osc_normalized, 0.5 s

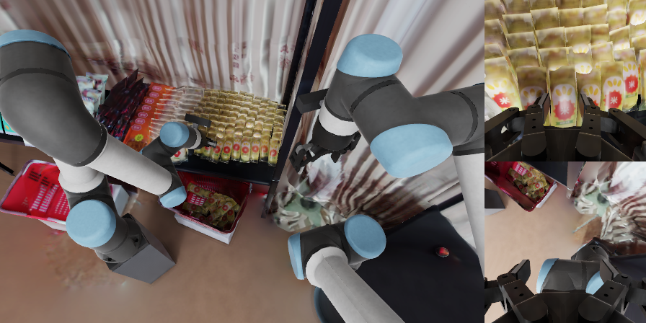R 108 -204 876, -3 -1 -100, 37 -93 0, 85. L 393 112 518, 48 -23 -85, -32 -94 7, 38. Camera -193 -31 1397, 50 0 -87, 4 -100 2

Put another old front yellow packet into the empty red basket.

[0.000, 0.000, 0.000, 0.000, 0.000, 0.000, -1.00, 0.012, -0.004, -0.029, 0.000, 0.000, 0.000, 0.10]
